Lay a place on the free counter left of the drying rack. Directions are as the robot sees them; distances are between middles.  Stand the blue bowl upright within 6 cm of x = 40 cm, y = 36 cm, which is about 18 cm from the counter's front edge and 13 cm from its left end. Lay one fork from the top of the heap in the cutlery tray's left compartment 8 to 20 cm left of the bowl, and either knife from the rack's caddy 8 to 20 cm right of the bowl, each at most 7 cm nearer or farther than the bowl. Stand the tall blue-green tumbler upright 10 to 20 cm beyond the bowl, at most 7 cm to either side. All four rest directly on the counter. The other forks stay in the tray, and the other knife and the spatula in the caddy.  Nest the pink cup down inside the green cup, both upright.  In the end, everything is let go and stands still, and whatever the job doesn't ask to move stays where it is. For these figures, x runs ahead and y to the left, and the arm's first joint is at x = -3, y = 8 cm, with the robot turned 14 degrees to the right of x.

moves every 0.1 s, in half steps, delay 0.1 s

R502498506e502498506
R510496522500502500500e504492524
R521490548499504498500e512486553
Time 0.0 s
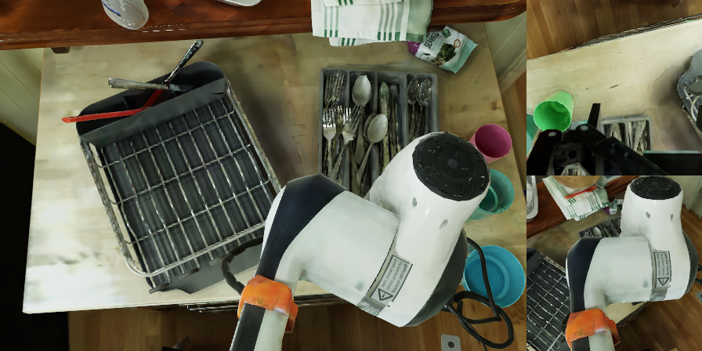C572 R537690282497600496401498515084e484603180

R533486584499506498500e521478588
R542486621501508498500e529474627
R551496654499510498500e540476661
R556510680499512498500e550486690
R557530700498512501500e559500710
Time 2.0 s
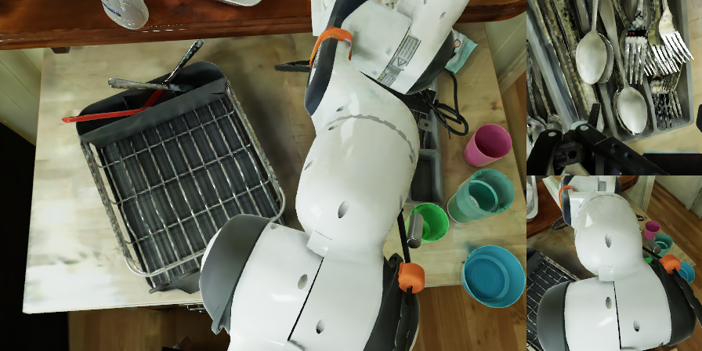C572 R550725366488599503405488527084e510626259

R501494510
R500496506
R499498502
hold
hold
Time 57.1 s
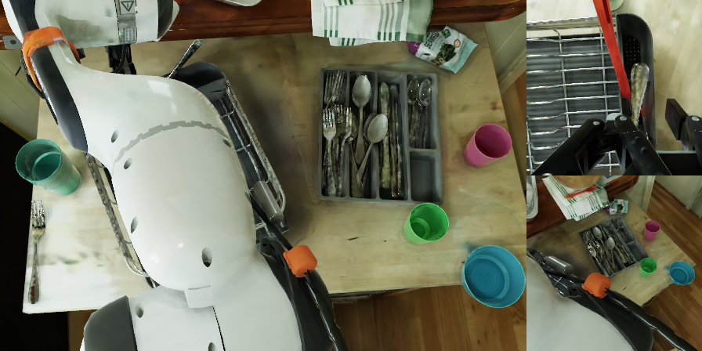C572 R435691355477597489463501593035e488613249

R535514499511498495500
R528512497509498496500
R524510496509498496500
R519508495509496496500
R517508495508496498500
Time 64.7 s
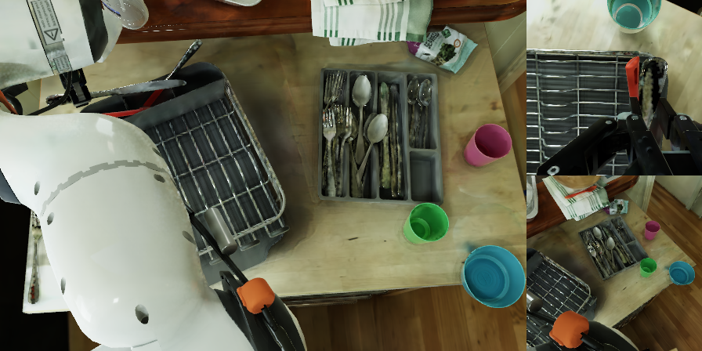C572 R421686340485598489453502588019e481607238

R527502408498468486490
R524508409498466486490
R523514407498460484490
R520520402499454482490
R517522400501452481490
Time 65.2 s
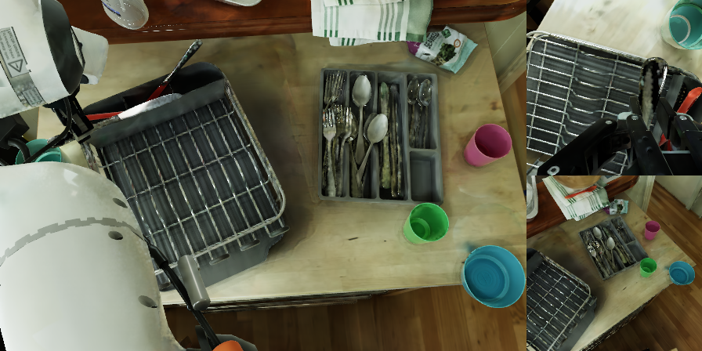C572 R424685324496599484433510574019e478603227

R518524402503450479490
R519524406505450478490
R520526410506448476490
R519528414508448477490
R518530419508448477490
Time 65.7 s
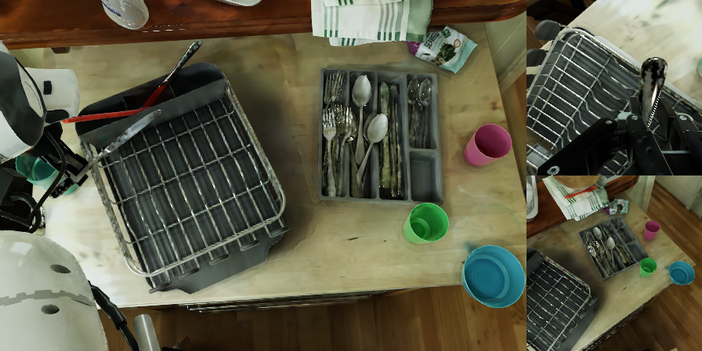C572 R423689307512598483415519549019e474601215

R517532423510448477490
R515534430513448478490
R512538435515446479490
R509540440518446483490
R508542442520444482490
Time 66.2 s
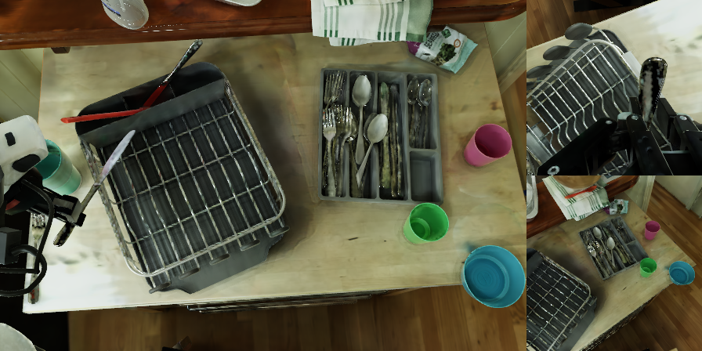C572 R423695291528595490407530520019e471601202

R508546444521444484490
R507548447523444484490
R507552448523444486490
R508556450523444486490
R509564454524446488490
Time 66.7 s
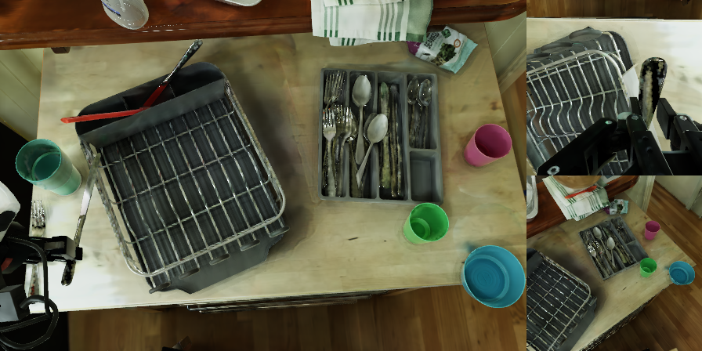C572 R421704278538592507408538491019e471602187

R510570458524448490490
R512556474521458492490
R516562481517468495490
R517568487514478498490
R517580487512482499490
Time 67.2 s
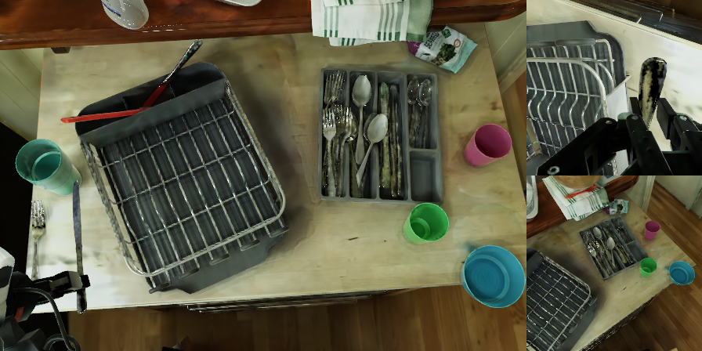C572 R421716269540588524416546472019e473605177

R513564493511486501490
R516568498509492502490
R519576503507494504490
R522590505505496505490
R518576506503498505490
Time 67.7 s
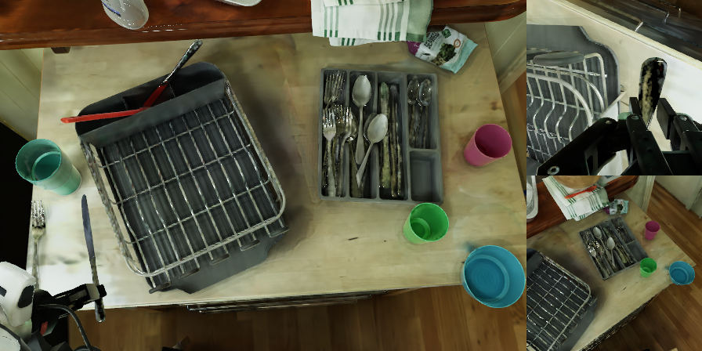C572 R425728266540587530418548468019e472605177

R516574506
R512568507503498505490
R510566508503498505490
R509562504503498505490
R507554502502498506490
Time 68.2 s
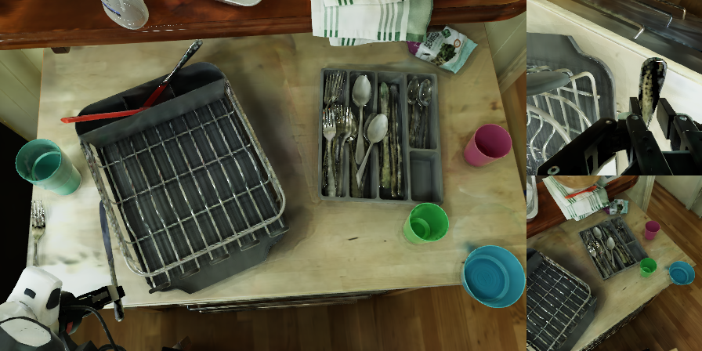C572 R430740267540586530419549468019e467604184

R504546501502498506490
R501534502502498506490
R498530501502498508490
R496528501502498508490
R496524501504498507490
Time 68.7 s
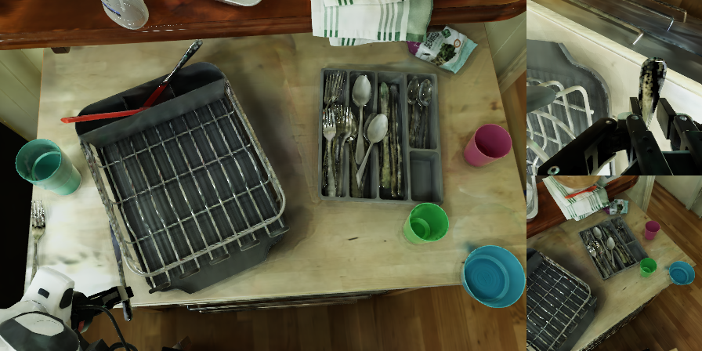C572 R432746267540587530419549468019e464603191

R498526501503498505490
R500526500503498505490e495498528
R498524499502498506490
R495520497502498508490
R493516496500498508490
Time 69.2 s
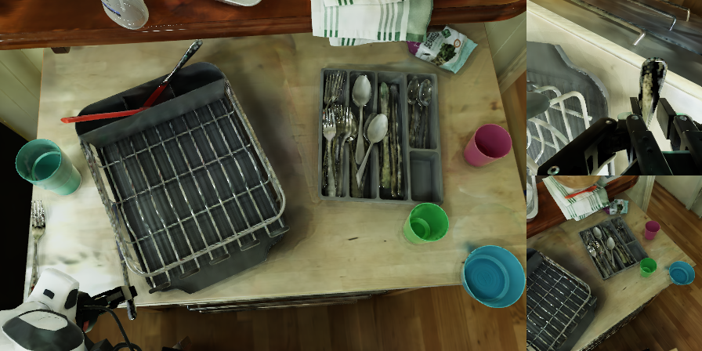C572 R433749267541586530419550469019e463603194

R493512496502498508514
R493510498502498506509
R494510500502498506509
R496508499
R499508498
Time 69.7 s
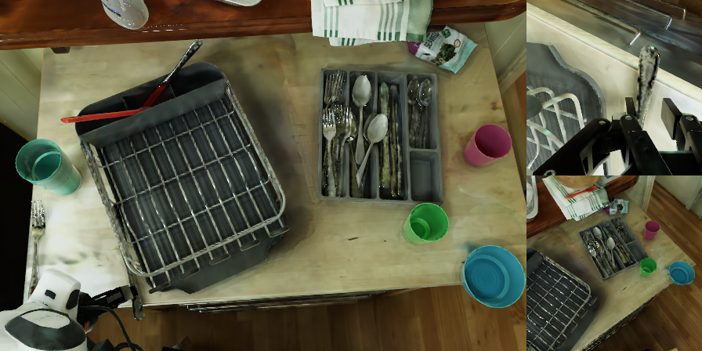C572 R432750267539587531418548469028e463603195

R499504498
hold
hold
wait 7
R487468489
R474438478
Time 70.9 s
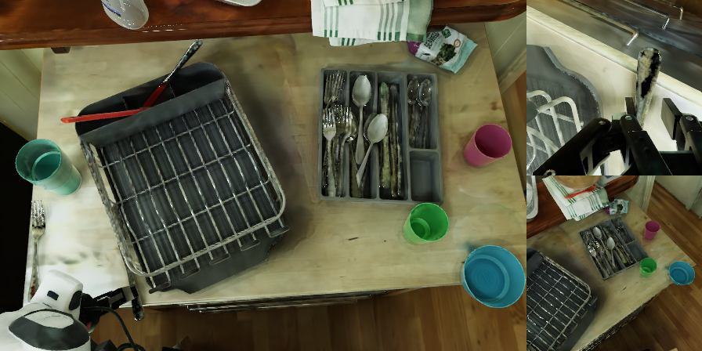C572 R432751267538587531417547469028e464603195

R463396487
R461360502503496497500
R472346534503500497500
R484344558502504499500
R508374568498508501500
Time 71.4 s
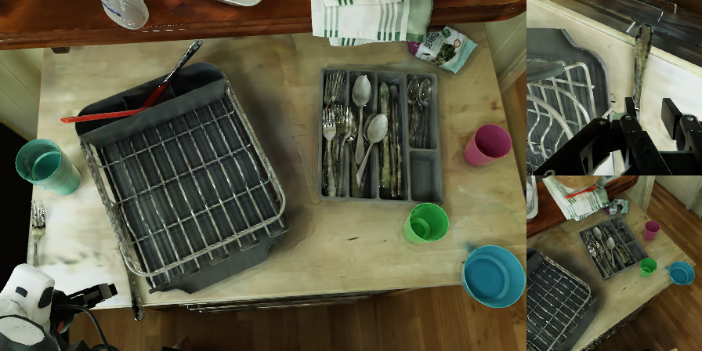C572 R425734268537588531416546470028e470603184

R524406568492512502500
R535432563488514503500
R528458542488512501500
R534466543488512503505
R540470543488512503505
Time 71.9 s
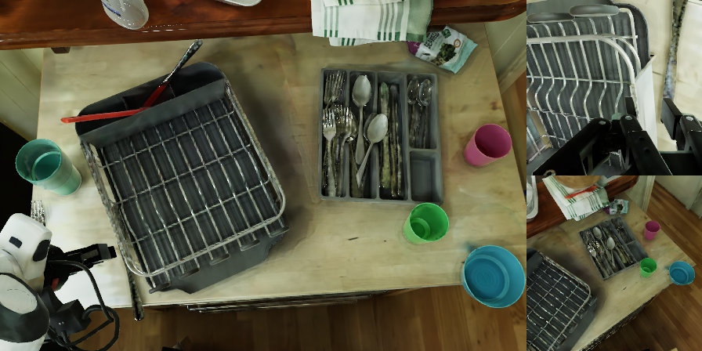C572 R429718283537588529413544477029e472604181

R549470551486514504500
R539476539486510504500
R544478542486510504500
R549478543486512504500
R558476549488514503500
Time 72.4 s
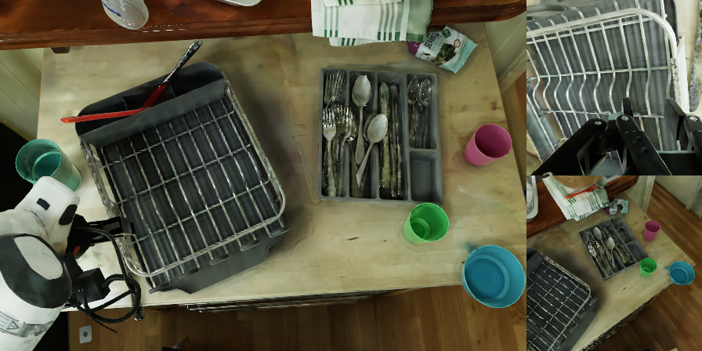C572 R438714292536590523410540483033e472603185

R547480537488510503500
R551482538488510503500
R558482539488510503500
R568480546488512503500
R553484536490508503500
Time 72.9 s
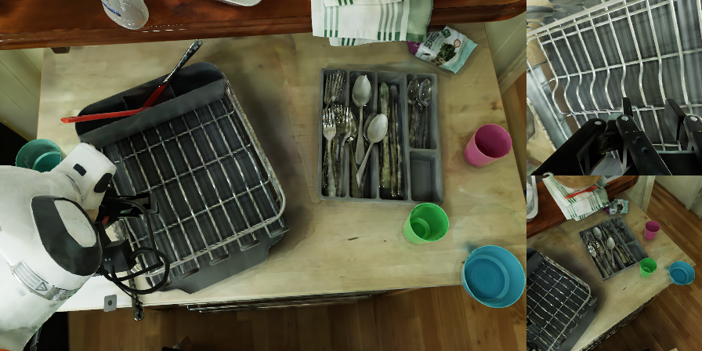C572 R449711301535592518407537491033e472602189

R557484535488508503500
R561484536488508503500
R570482539489510505500
R556484531490508503500
R560486530488508503500
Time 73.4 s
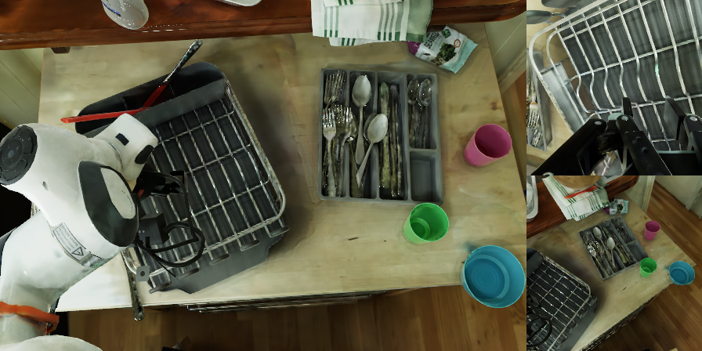C572 R461708310533593514406534498033e472601194

R564486531489510505500
R573484535489510505500
R559486528491508504500
R563486527489508505505
R565486526489508505505
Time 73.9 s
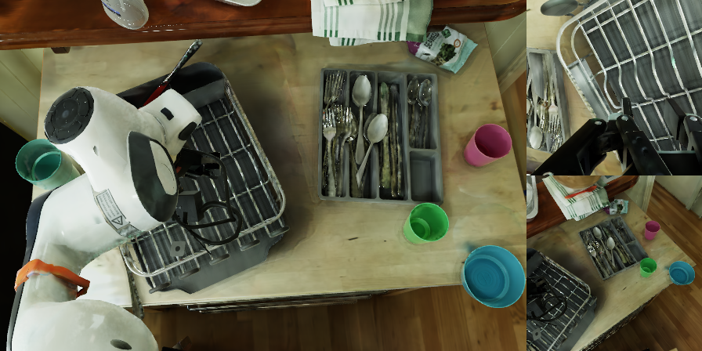C572 R474706316531594510405531505034e474600199

R576484530489510505500
R560488524491506504500
R562488525491508504500
R566488524491508504500
R577486527489510507500
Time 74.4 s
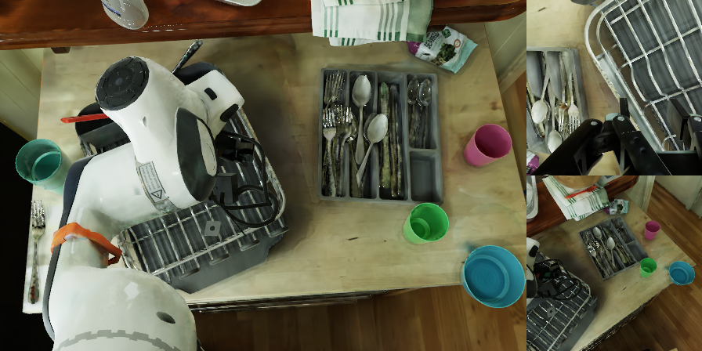C572 R486704322529595507405528511038e477600205

R561488521489506505500
R566488522489506507500
R568490523489506507500
R579488525491508506500
R561490519491506506500
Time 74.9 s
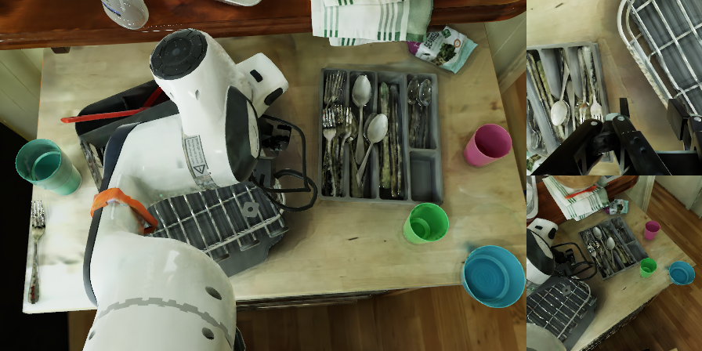C572 R500702327527596504405526518038e480600210

R563490519491506506500
R567490520491506506500
R578488523489508507500
R562490517491506506500
R565492520491506506500
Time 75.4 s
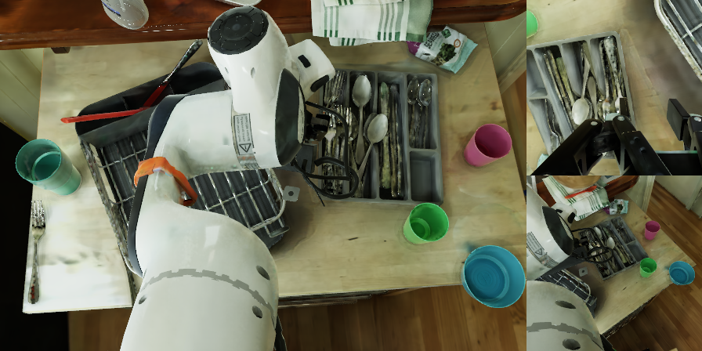C572 R514700331524597502406523524038e484600216

R567494520492506508500
R578492521492508508500
R562492517492504508500
R565494518492504508500
R565494520492506508500
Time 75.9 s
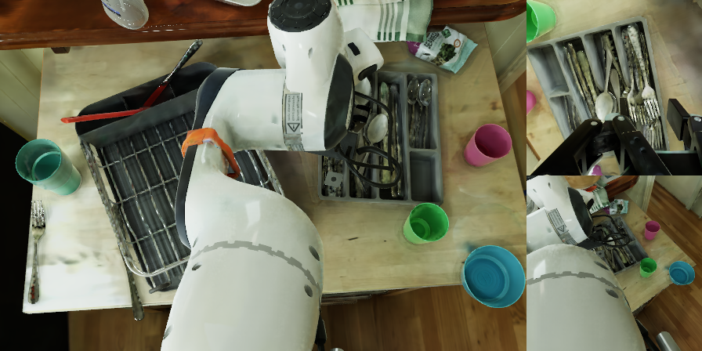C572 R529699334522597500407521530038e489601221

R574494522492506510500
R558494518492504508500
R563496519492504510500
R565498520492504510500
R574496522492506510500
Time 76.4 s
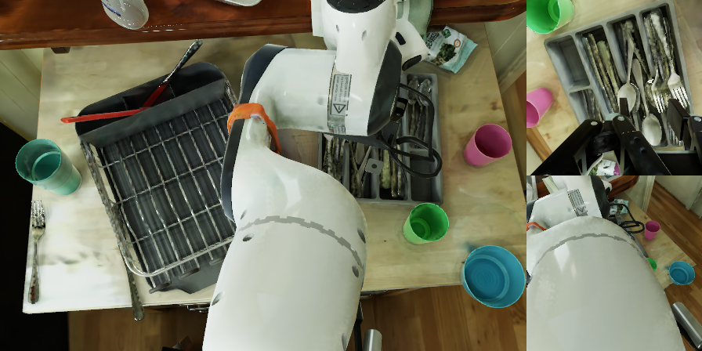C572 R543698338520598498409520535038e494603227

R556498518492504510500
R561500519493504512500
R563502521495504512500
R575502524495504512500
R555502521495502512500
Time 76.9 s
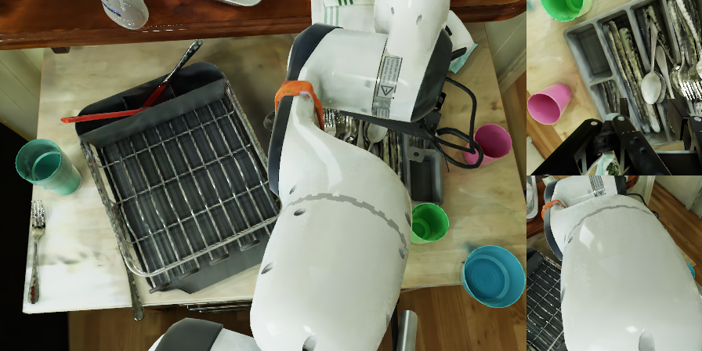C572 R557697340518598496410518540038e501606233

R557504520495502512500
R562506523495502512500
R573506524495502512500
R555506521495500512500e531534548
R559512522496498509500e532538550
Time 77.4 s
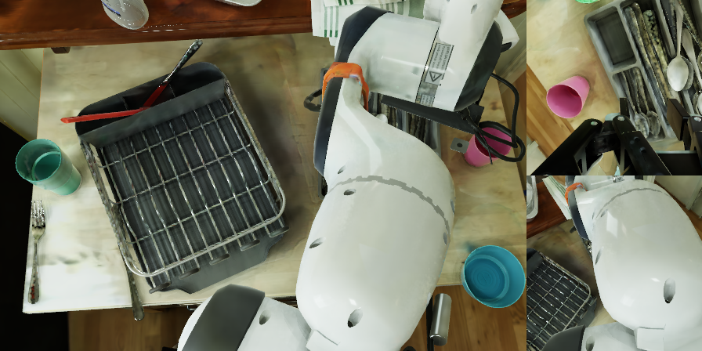C572 R572698343516599495412517544038e508611240

R562514523496496509500
R567516526496494507500
R547512523496494507500
R552522524496496507500
R556528523496496507500
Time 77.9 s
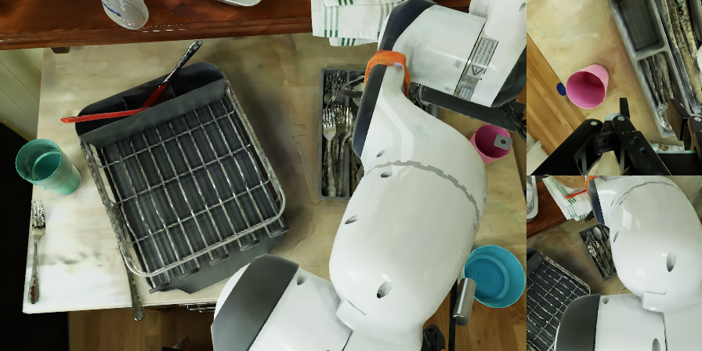C572 R586700345516599495412516544038e514617246

R563532521496496509500
R553530519496496509500
R541536516496496509500
R527536516496494507500
R516536514498494507500
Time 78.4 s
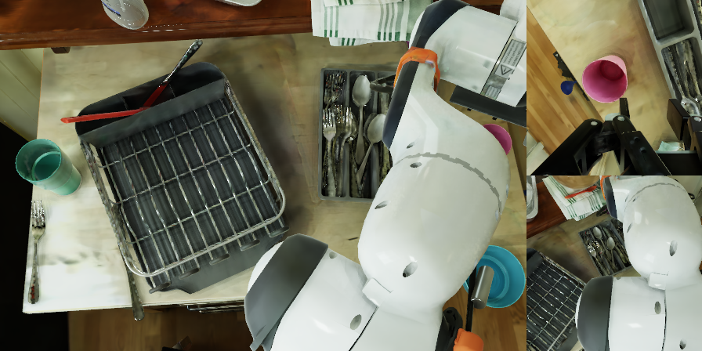C572 R598706347515599495412516545038e520624251

R510530514498494507500
R509526512498494507500
R507520511500494506500
R507518511499496504500
R505518511499496504500
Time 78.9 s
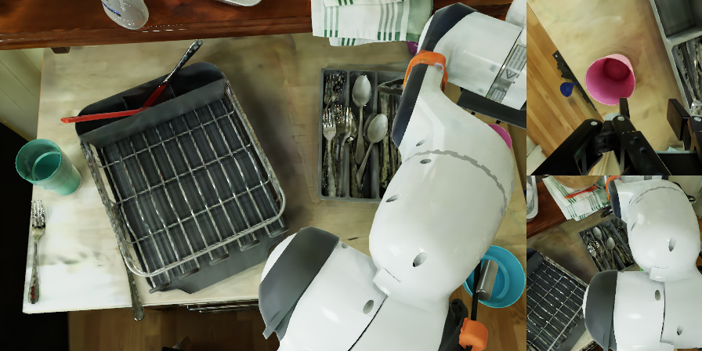C572 R602711347514599494412516544038e523628254

R503518512499496504500
R505518513499494504500
R501514512501494504500
R499508511501494504500
R497504511501494504500
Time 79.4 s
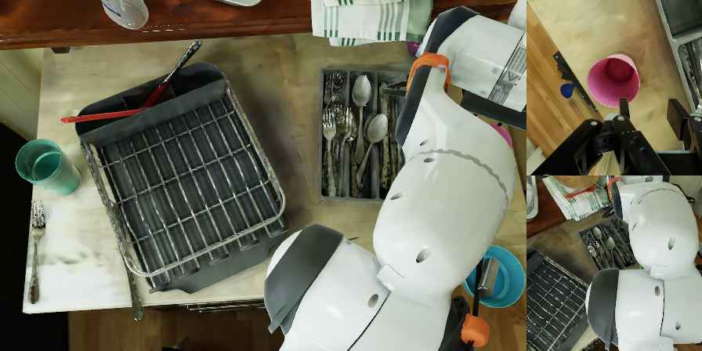C572 R603714347514599493412516544038e525630255

R495502512501494504500
R495502512501494504500
R495504512501496504500
R494504510
R496504507
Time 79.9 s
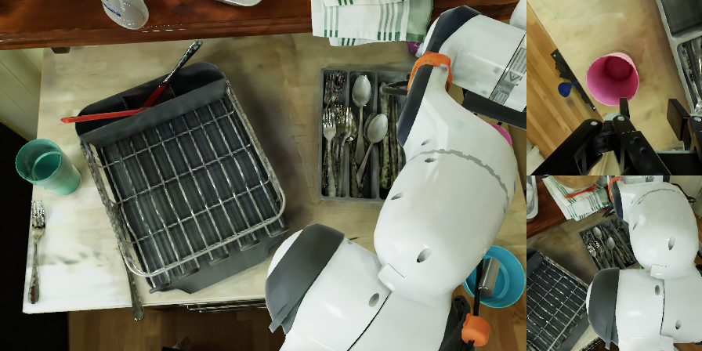C572 R603714348513599494411515543038e525630255

R497502505
R496500501
R496498499
R497498497
R497498495
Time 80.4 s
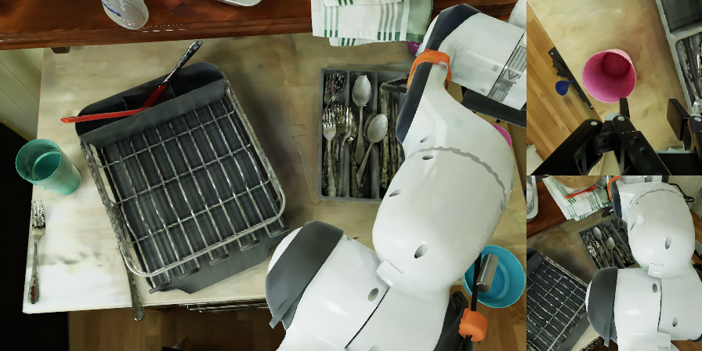C572 R603714349513599495411514542038e525631256

R498498494
R498498494
R499498496
hold
hold
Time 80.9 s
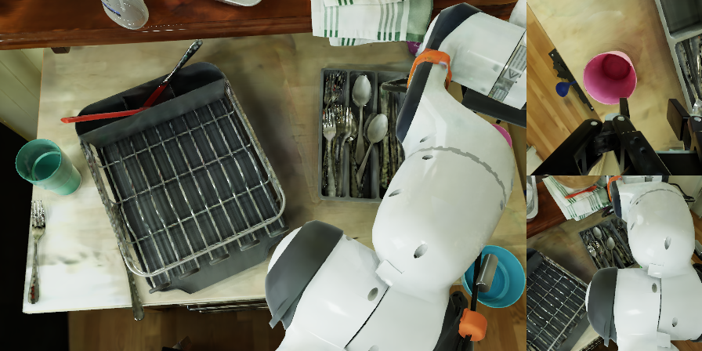C572 R603714349513599494411514542038e525632256

hold
R503528497
R507558496
R513586495
R512576499
R516582500
R516584500
R518588499
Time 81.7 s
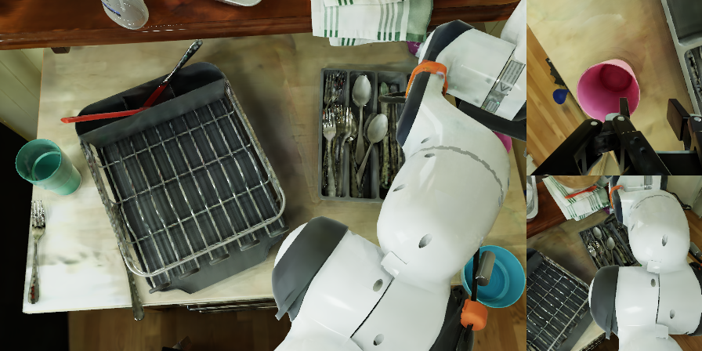C572 R604726348511599492410514542038e527635258

R516576498
R512560499
R509536502
R507518502
R505506503505498497462
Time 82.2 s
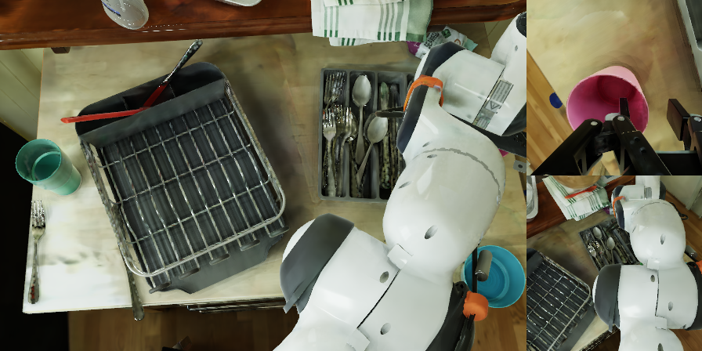C572 R606737347511599492410514542038e529639259

R505504503505498497462
R505504503505500497465
R504504499503500497474
R501502496502500499482
R497500497500500500491
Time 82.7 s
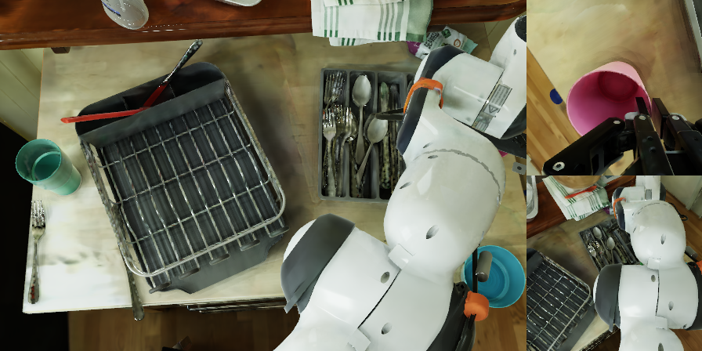C572 R607738348512599494411514542006e529639259

R497498497
R497498497
R497498497
R497498497
hold
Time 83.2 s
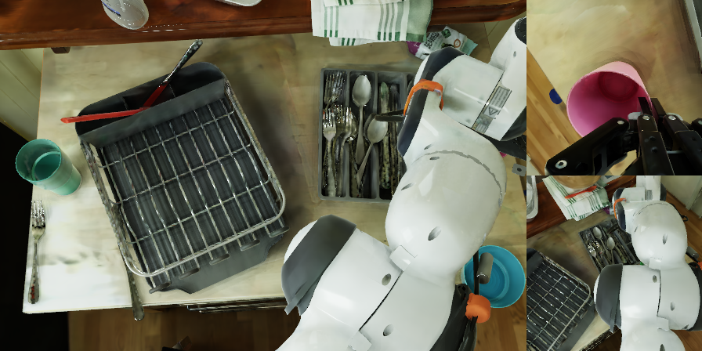C572 R607738347512599494410514542004e529639259

hold
hold
R501490502
R501484502
R501442502
R500404500
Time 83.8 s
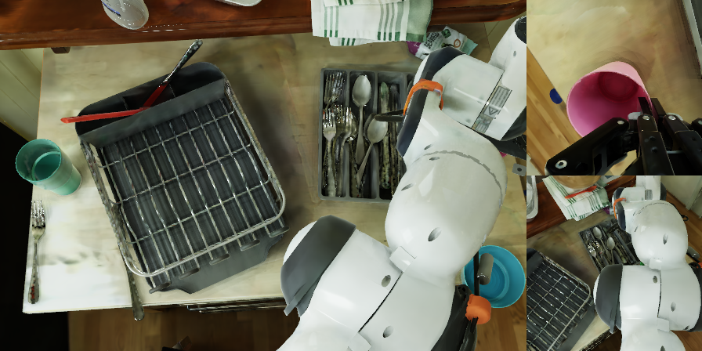C572 R607737347513599494410514542004e529638258

R499414498
R497438497
R497472497
R498496499
R498506499
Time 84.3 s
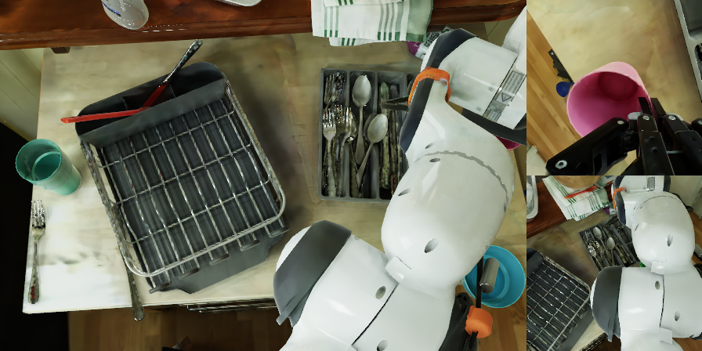C572 R607725347514599495411515543004e527633256

R499508498
R501506502
R503504505
R504502507
R504500507
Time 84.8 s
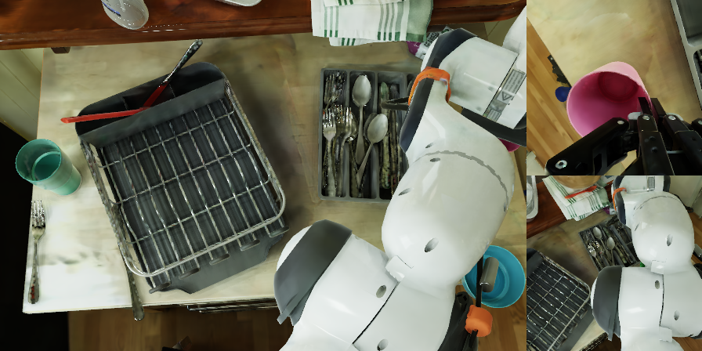C572 R606726346513599493411514543004e527634256

R502498506
R501498504
hold
hold
hold
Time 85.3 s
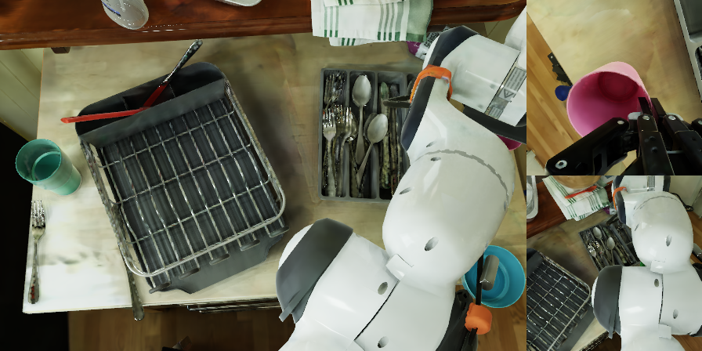C572 R607726347513599493411514542004e528635257

hold
R480486480
R465472460
R449458439
R436444424500496500496
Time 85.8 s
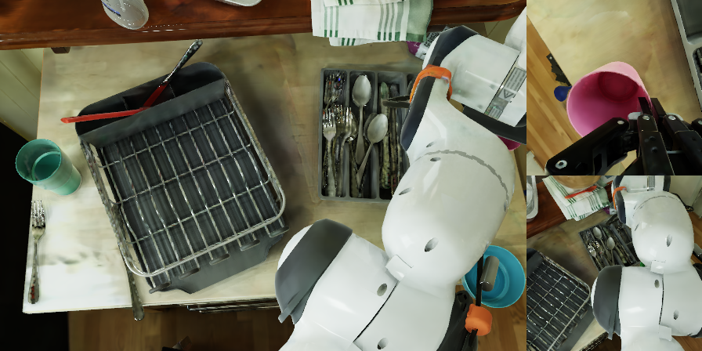C572 R606725346512599493410514542004e527633256

R428438416
R425440410503494497496
R424446408503492497496
R424452406503490497496
R424456406505488497496
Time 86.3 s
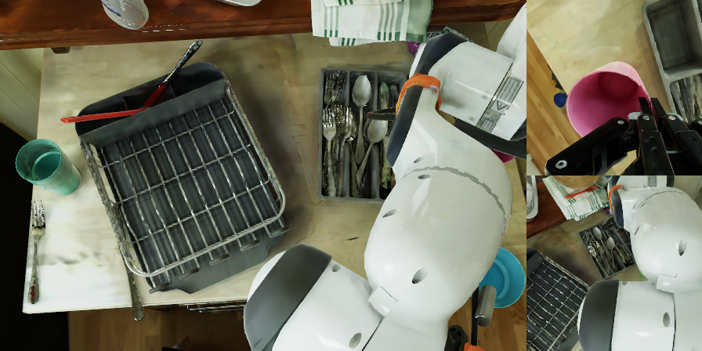C572 R596714335512599492409514539004e519620246

R424458406505488497496
R424460406506488498496
R424462406506488498496
R423470404505488497496
R426478406507488496496
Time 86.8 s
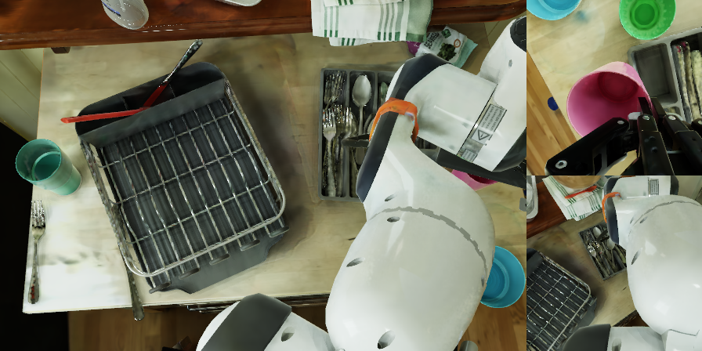C572 R585706322511599492406513532004e508608233

R429486411507488496496
R441492427507490496496
R455510439507494494496
R464524451507496494496
R471534460505498497496
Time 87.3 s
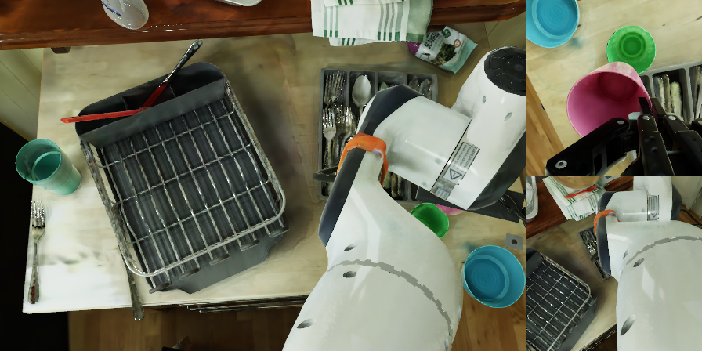C572 R575703311512599494405513527004e499603222

R477534467505498497496
R482528472505498497496
R485522475505500495496
R488518476505500495496
R488516476507500494496
